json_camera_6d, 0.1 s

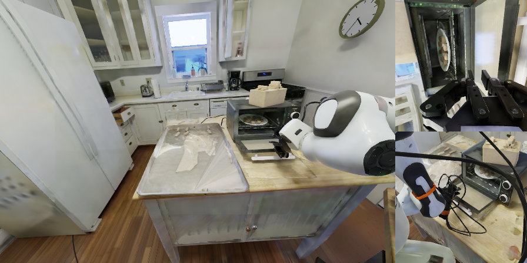R 341 36 555, 3 -3 100, 2 100 3, 22. Camera 428, -7 -88 -47
{"arm": {"position": [0.341, 0.036, 0.555], "rotation": [0.999, -0.023, -0.031, 0.024, 0.999, 0.027], "gripper": 0.022}}

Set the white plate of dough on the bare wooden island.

{"arm": {"position": [0.349, -0.007, 0.600], "rotation": [0.998, -0.052, -0.046, 0.053, 0.998, 0.017], "gripper": 0.022}}
